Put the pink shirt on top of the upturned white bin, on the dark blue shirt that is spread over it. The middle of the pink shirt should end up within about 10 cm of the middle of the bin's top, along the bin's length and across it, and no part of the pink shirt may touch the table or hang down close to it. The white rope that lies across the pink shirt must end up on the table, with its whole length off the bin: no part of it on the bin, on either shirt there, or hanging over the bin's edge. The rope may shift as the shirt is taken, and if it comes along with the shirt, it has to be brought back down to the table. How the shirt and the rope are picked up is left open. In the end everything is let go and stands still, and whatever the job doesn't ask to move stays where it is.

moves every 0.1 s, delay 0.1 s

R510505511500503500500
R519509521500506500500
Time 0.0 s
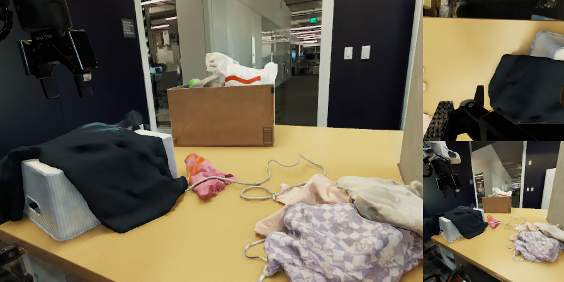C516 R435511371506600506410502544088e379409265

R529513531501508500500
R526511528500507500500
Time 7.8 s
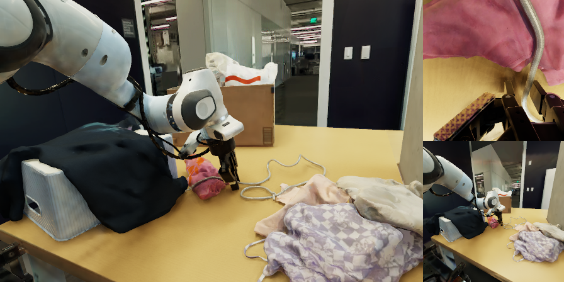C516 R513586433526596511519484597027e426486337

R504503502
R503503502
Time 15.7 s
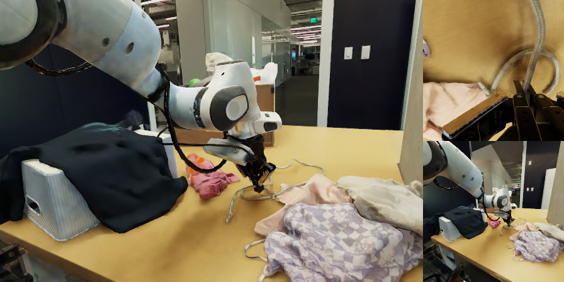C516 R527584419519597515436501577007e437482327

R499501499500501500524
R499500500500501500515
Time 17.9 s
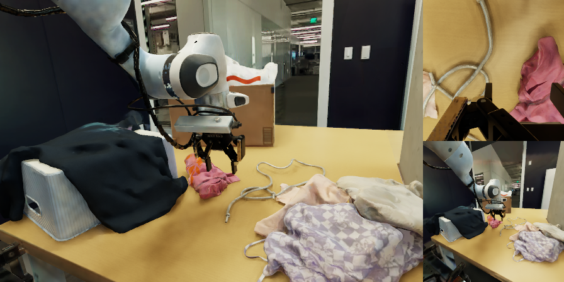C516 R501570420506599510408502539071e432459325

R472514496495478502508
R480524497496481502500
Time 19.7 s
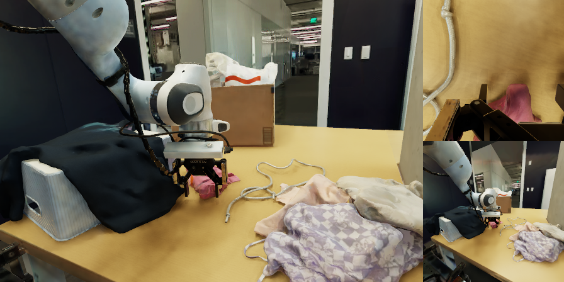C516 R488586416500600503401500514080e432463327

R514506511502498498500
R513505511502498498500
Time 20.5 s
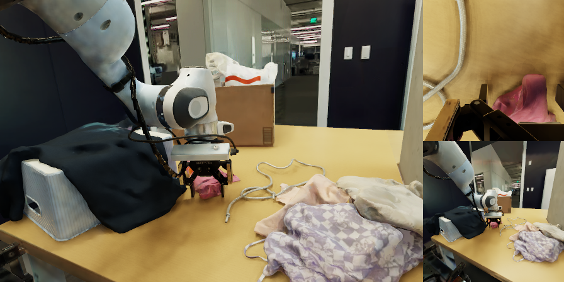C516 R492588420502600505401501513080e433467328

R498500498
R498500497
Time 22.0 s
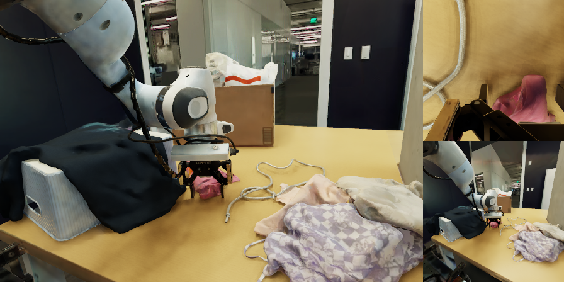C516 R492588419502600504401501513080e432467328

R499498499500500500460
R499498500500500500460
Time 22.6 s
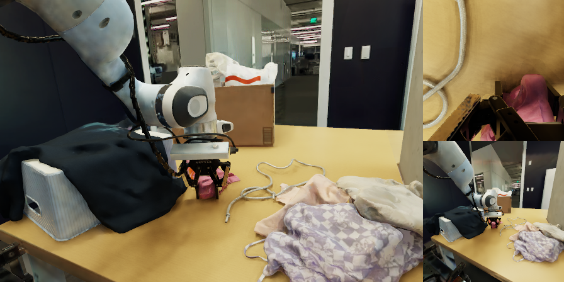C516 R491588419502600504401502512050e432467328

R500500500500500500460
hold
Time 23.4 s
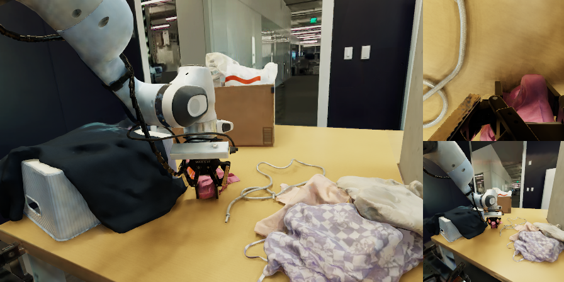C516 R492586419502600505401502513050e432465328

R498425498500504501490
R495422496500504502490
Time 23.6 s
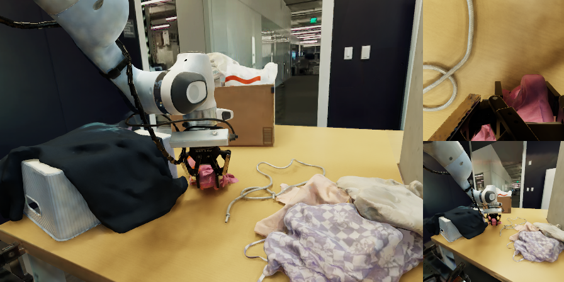C516 R493577420504600505401503514050e431461326

R493424495500504503490
R491427496500503503490
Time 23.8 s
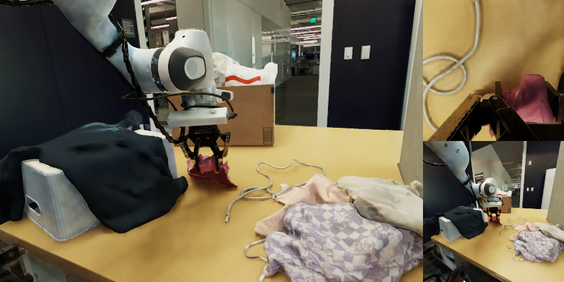C516 R493562420505600505401504516050e428453324

R489430497500503503490
R487431500501505503490
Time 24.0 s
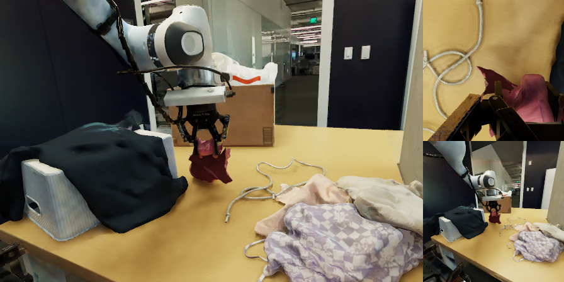C516 R493553420505600505402504518050e427449322

R485431503502508503490
R482431505502510503490
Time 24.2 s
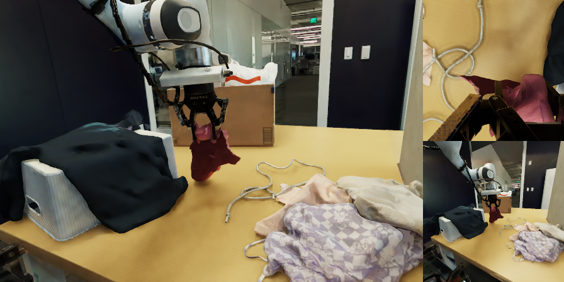C516 R492543419505600505402504520050e425444320

R481430507502511502490
R480430509502512502490
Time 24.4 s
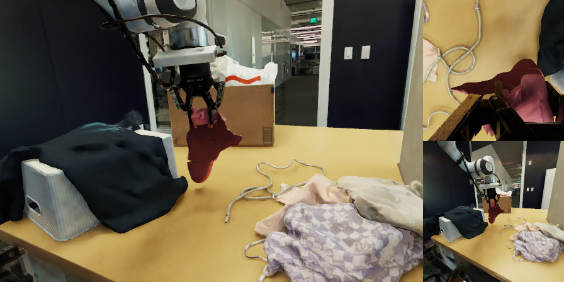C516 R490530419505600505404503527050e422439318

R480429512503513502490
R481429513503513502490
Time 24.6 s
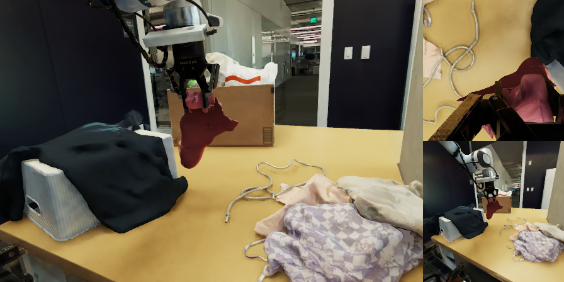C516 R488522420505600506405503532050e420436316

R482430514503513502490
R488451512502509502490
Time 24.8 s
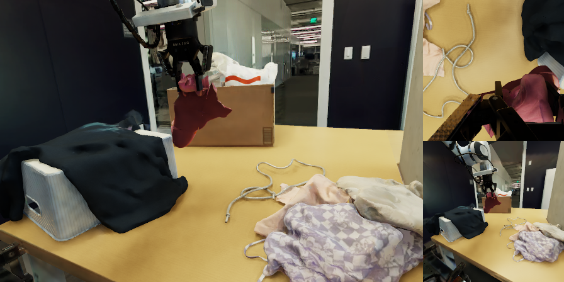C516 R485511421506600507408503538050e417433315

R494473510502505502490
R499492509501502502490
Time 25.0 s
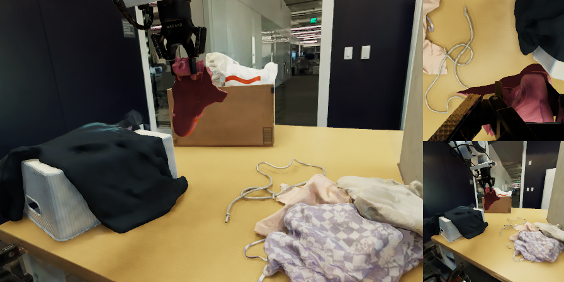C516 R482501422506600507410502543050e415431314

R502501508
R502502508
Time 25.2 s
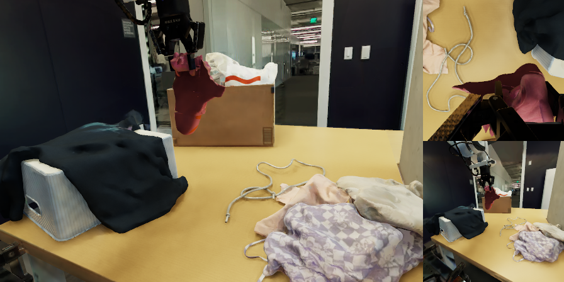C516 R482501421506600507410502544050e415431314

R501502509
R501501510
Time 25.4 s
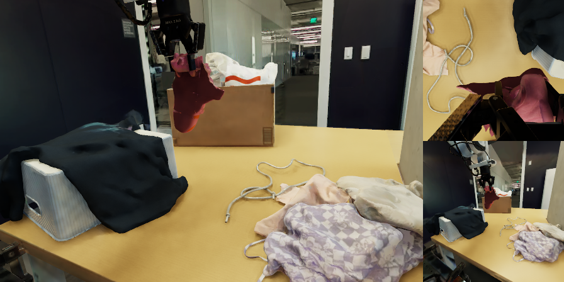C516 R482502421505600507410501544050e415432314

R502499509
R503497507
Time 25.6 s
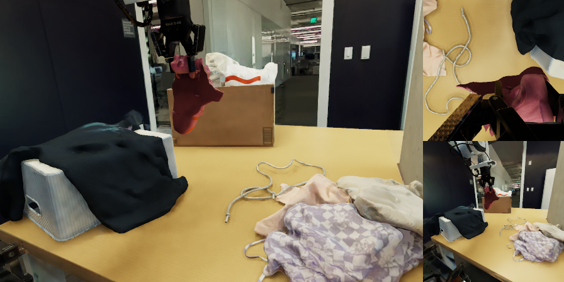C516 R482502422504600507410501544050e416432315

R503496504
R502497501
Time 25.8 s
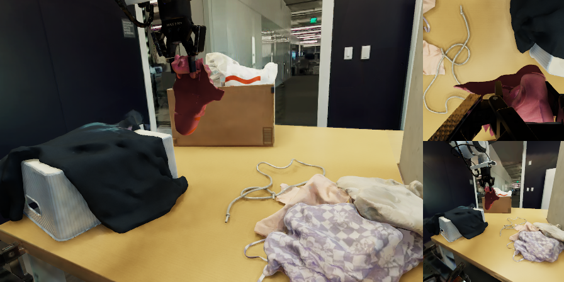C516 R482502424504600508410500544050e416434316

R501498500
hold
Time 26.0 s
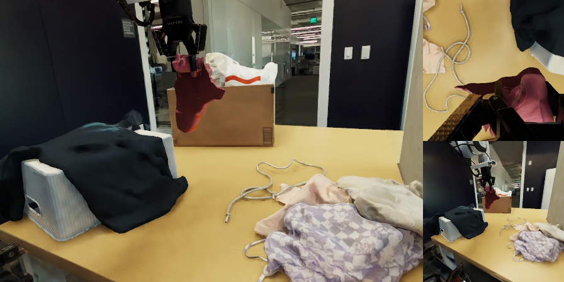C516 R483501424504600508410500544050e416434316

hold
hold
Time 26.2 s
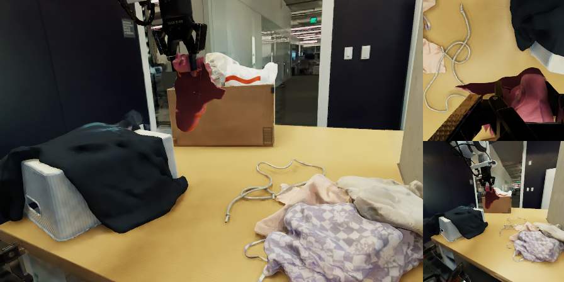C516 R483501424504600508410500544050e416434316

hold
hold
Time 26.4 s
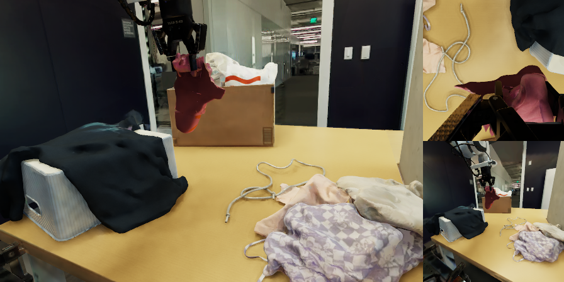C516 R483501424504600508410500544050e416434316

hold
hold
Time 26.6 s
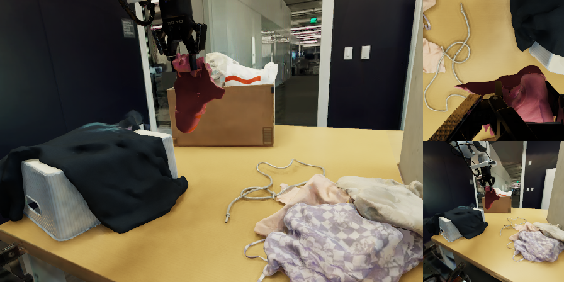C516 R483501424504600508410500544050e416434316

hold
hold
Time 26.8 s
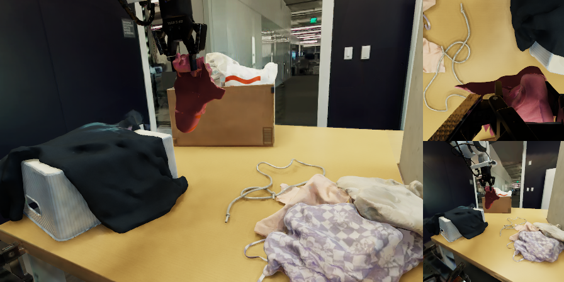C516 R483501424504600508410500543050e416434316

hold
R487494504500503500490
R475487510501506500490
R464481514501509500490
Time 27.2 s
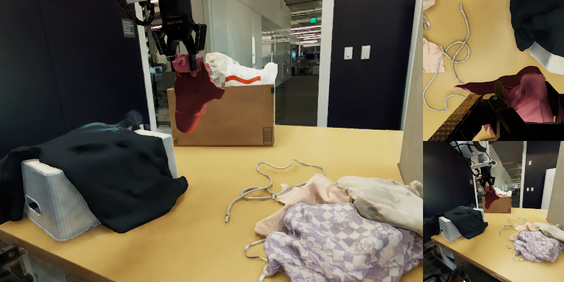C516 R482501425504600508410500544050e416434316

R458477516501510500490
R456476516501511499490
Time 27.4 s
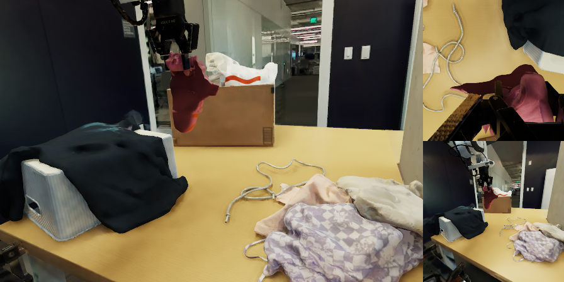C516 R475499428504600509412500547050e413433317

R458478515501512499490
R459482515501513499490
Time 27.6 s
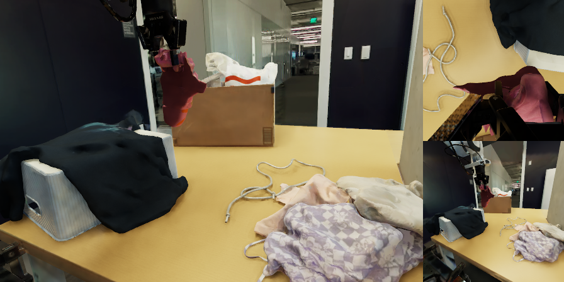C516 R469497431504599509413499550050e411432318

R460487514501513499490
R461489514501513498490
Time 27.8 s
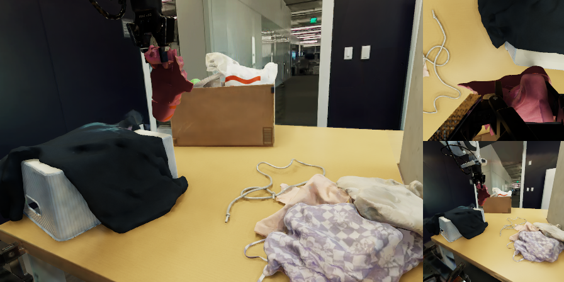C516 R462495434504599510416498554050e409432318

R460493514501513498490
R460496514500513498490
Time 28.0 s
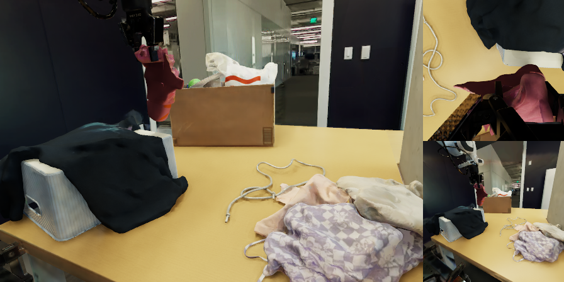C516 R455494437504599510419497559049e407431319

R461498513500513497490
R462502509500514497490
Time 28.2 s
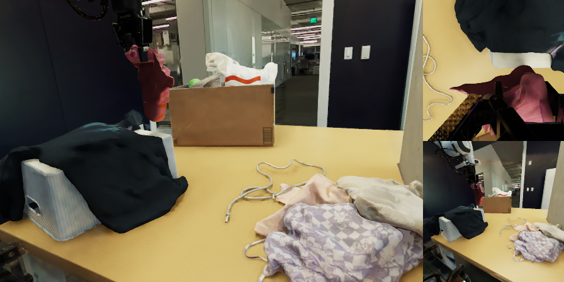C516 R448493440504599511422496563049e405431320

R462506504501515496490
R463509501501515496490
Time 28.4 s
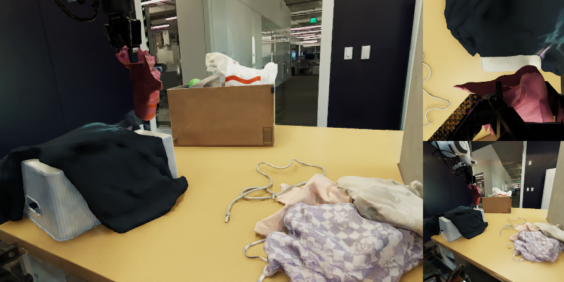C516 R441494443503599511426495567048e402431321

R465514491501511495460
R467516483501508495460
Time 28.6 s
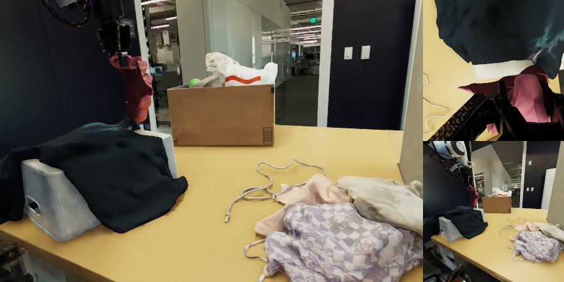C516 R434496444504599510430495571040e400431321

R469518476501505495462
R472519468501504495463
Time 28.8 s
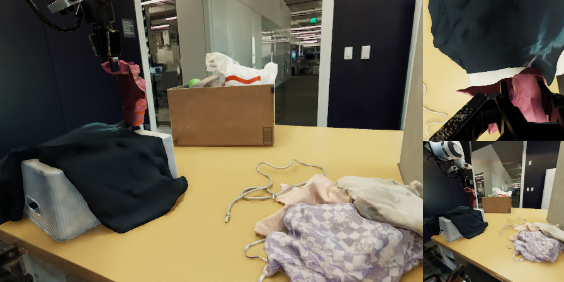C516 R427500443504599510432496574037e398428319

R474521462501503495463
R475521459501502495490
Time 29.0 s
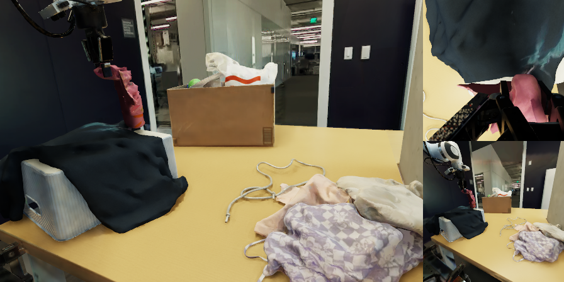C516 R423503440505599510433496574037e396425316

R476523457502502495490
R475524456502502496490
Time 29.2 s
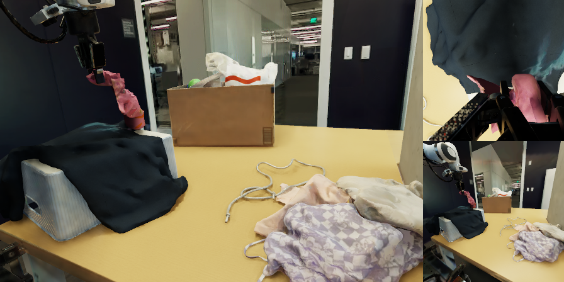C516 R420506436505599509433496574037e394423313

R475524456502502496490
R476526458502501496490
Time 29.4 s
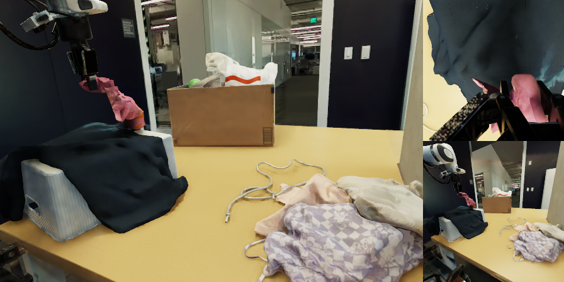C516 R417510432505599509434497575037e393421309

R476529460502501496490
R477530462502501496490
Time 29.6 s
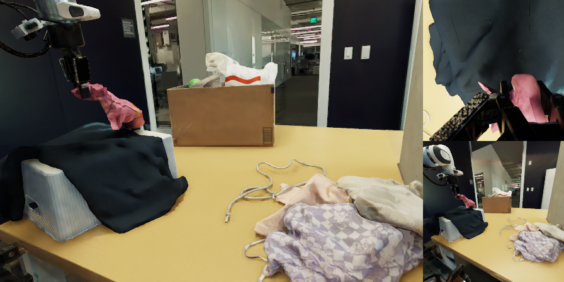C516 R413515427505599509434497575037e391419306

R480534466502501496490
R482535470502501496490
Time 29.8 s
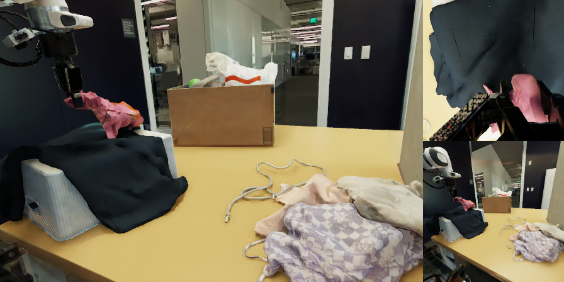C516 R410520422505599509434497575037e390417304

R485535474502501496490
R489525480502500496490
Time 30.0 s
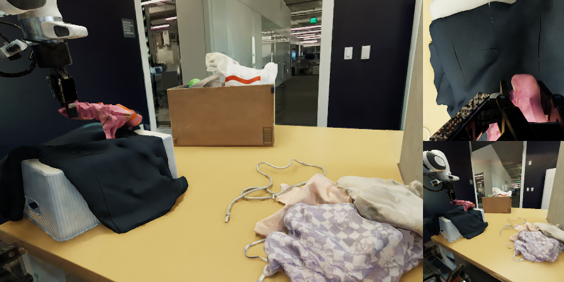C516 R407526419505599509434497575036e389417303

R491521484503500496490
R492517487503500496490
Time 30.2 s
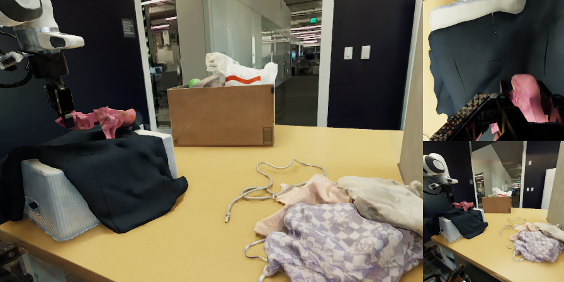C516 R406531416506599508434497575036e389417303

R493516488503500496490
R493514489502500497490
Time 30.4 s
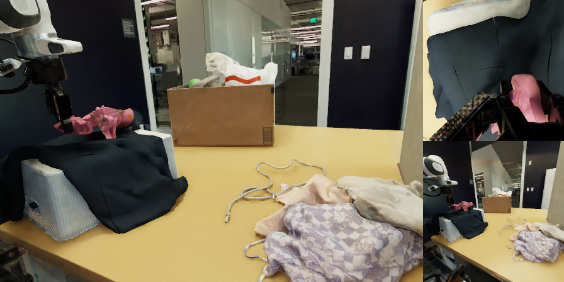C516 R405534415506599509434497575036e389417303

R494512491502501497490
R495510492502501497490
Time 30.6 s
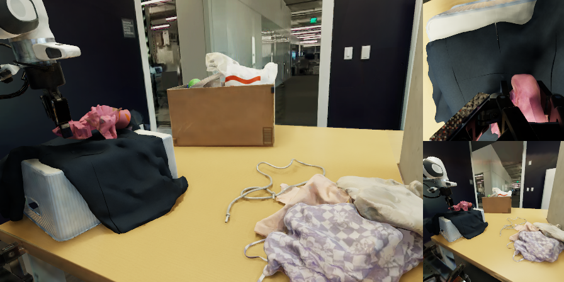C516 R404536414506599509434497575036e389417303

R495509494502501497490
R495509495502500497490
